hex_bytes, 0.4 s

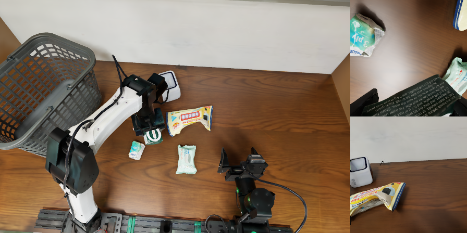R 215 662 227, -4 8 100, 100 8 4, 98. L -78 697 312, 9 99 -9, 96 -6 29, 57. Camera 847, 1 88 48, 100 -1 0

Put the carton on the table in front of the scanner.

80080080080080080000079A8A4A1A85370688E879
